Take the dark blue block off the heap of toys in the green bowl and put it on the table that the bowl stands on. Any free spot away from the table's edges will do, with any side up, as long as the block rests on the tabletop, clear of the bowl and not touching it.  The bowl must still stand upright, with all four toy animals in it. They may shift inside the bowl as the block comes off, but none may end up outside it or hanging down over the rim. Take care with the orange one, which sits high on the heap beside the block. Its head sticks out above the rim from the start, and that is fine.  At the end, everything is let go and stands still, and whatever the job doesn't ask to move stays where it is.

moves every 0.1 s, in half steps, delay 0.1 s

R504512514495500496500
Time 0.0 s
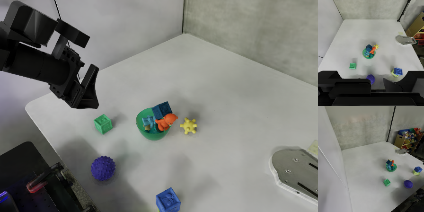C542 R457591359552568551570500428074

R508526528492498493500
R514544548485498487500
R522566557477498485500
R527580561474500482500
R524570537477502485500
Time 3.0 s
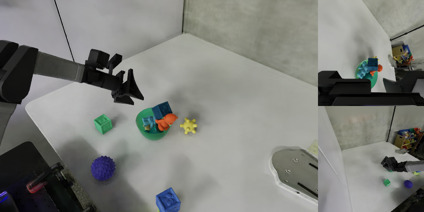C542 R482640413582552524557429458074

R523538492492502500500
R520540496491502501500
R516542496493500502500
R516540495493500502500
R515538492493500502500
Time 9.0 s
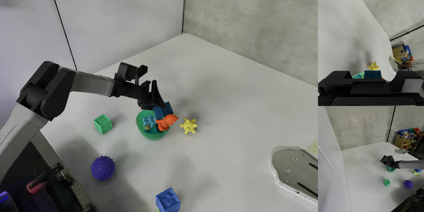C542 R505653416584549524555428457046

R499500498
hold
hold
hold
R500496500
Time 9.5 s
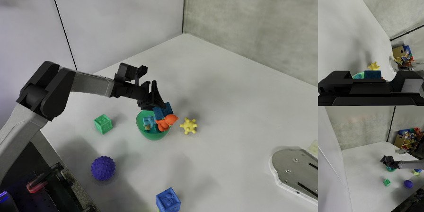C542 R505654416584549524555428457045

R500494500
R502494501
R502494501
R501494502
R499494502
R499494502
R499494502
R499494502
R499494502
R499494502
R499494502
R499496502
R499494502
R499494502
R501494502
R501494502
R501494502
R501494502
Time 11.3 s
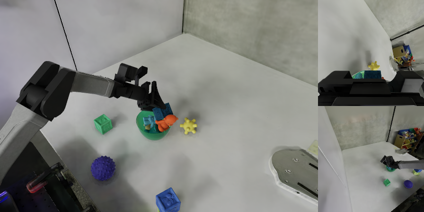C542 R505654415583550523555428458045

R501494502
R501494502
R505478506505500497490
R506462508506500495490
R504420516508500494490
R500384521511500493490
R482370538523500501490
R463370553532500510490
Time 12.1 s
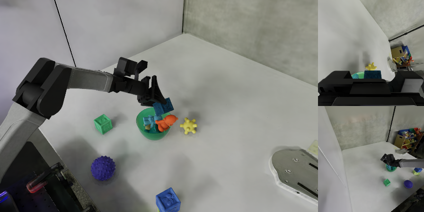C542 R505645417584548524554428456045

R441428563534498519490
R422494570530496526490
R415552564522494530490
R416594554517494534490
R424612550517496534490
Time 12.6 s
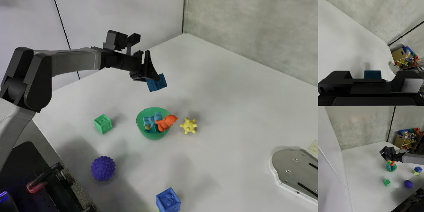C542 R495627429581547536558445441045

R432622550519498533490
R449612537513498525490
R449618537515498526490
R444616546521498525490
R441618549523496526490
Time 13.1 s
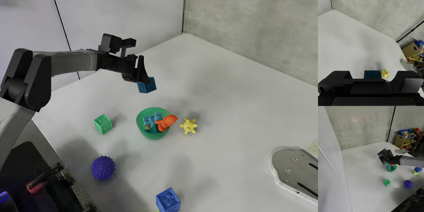C542 R488635436576551541564459435045

R437636548527496527490
R438652544529494530490
R453634530520496523490
R461624526519496520490
R466620523521496521490
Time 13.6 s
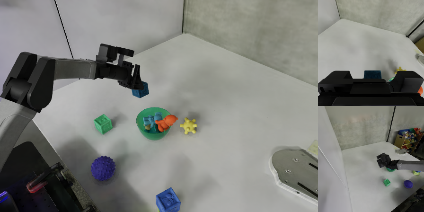C542 R480648443569552550568479429045

R468618524525496520490
R469624520523496520490
R472616510516496517490
R475610505510496516490
R479598502509496513490
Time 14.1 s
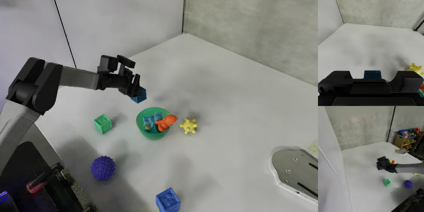C542 R477658447565550557569493428045

R479592502507496511490
R480592498503496509490
R481594492501496511490
R480594490499496510490
R481592488497496510490
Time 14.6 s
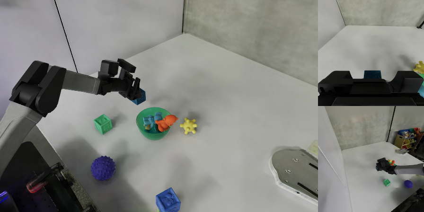C542 R476661449564547561569499428045

R483592486496498507490
R484594485496498507490
R484590485493498508490
R484582485493498508490
R484576485494498506490
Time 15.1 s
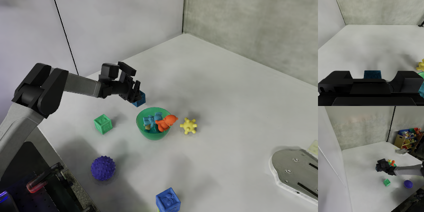C542 R476665449564548561569499428045

R485570487496498507490
R485570487496498507490
R485570487496498507490
R486566485494496506490
R487550488494498505490
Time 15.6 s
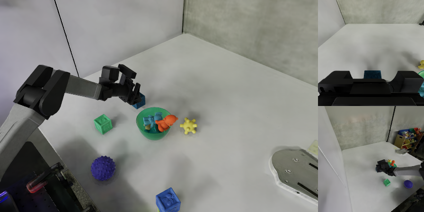C542 R475670448563549560569500428045

R492524493
R498504499
R498504499
R498504499
R498504499
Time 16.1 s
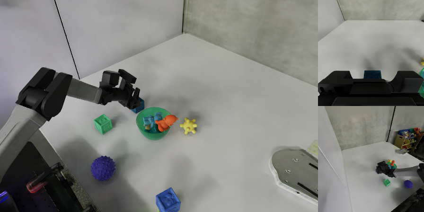C542 R474673447562550560570500428045

R498504499
R499504498
hold
R499504498
hold
R499504498
R499504498
R499504498
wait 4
R501502498498500501529
R501502498498500501529
R499502498498500501528
R500500500500498500507
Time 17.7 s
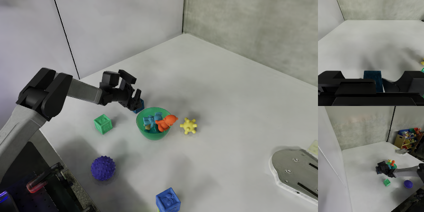C542 R474674446562551560570500428075

R501492502
R501490504
R503488505
R502486507
R507464512505500497500
R509444517510500495500
R497408510512500495500
R487372500512500493500
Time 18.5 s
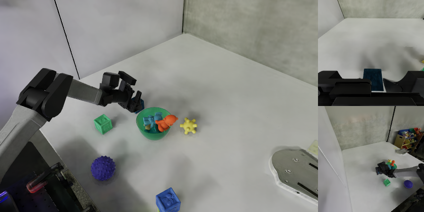C542 R473675445561552560570499429074

R468344482514500494500
R482350499519502491500
R467350492521502492500
R458368481519502491500
R441386448510504495500
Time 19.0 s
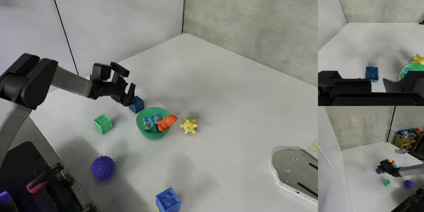C542 R466658438560551561571500430074

R454398461510504495500
R470404480514506494500
R492420500517506493500
R503442503514506494500
R508454507510506495500
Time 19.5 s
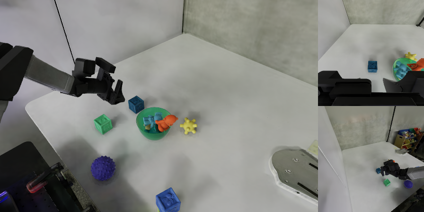C542 R458649431560550562571500430074

R508458507510506495500
R508456509510506495500
R508456509510504495500
R506458508509504497500
R503462509509502497500
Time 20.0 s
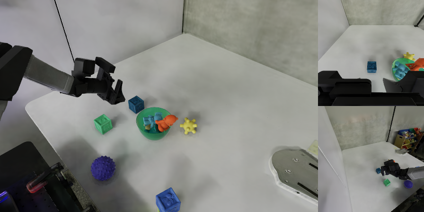C542 R459647431562549561570501429074

R502474507507502498500
R501492504
R498506499
R499510498
R499510498
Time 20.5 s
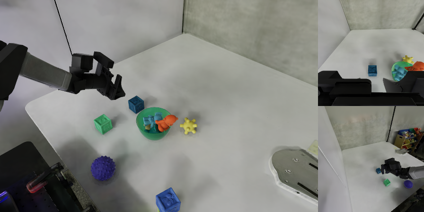C542 R459643432563545563569503428074

R499510498
R499510498
R499510498
R499510498
R499510498
R499510498
R499510498
R499508498
R499508498
R499508498
R499508498
R500508500
R500506500
R500506500
R500506500
R500506500
R500504500
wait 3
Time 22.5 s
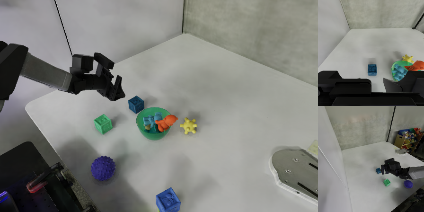C542 R459644432563546562569502428074

hold
hold
hold
hold
hold
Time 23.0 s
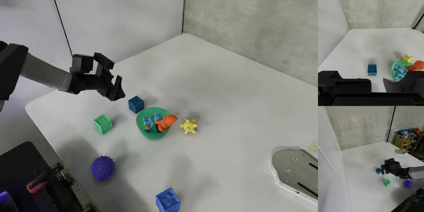C542 R459644432563546562569502428074

done
